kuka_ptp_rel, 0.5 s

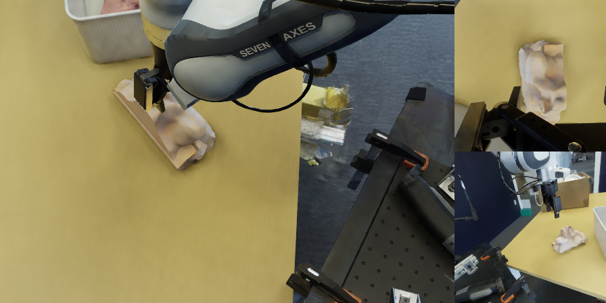R joints -13 32 15 -107 -11 138 27, 642 15 221, 0 0 -100, 34 94 0, 86. Camera 352 368 1006, 21 -35 -91, -86 -52 0

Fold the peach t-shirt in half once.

END
